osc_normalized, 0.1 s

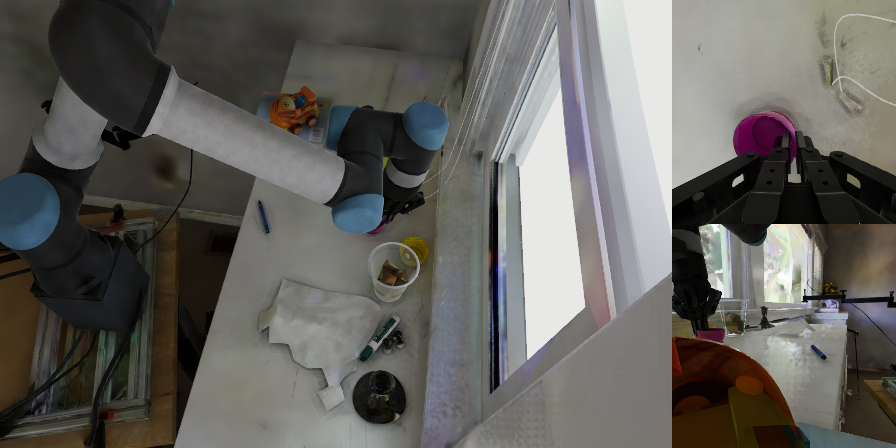R 626 151 43, -14 0 -99, 98 14 -14, 5. Camera 567 -425 933, -4 52 -85, 100 8 0

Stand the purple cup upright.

[-0.002, -0.001, 0.004, 0.000, 0.000, 0.000, 0.54]
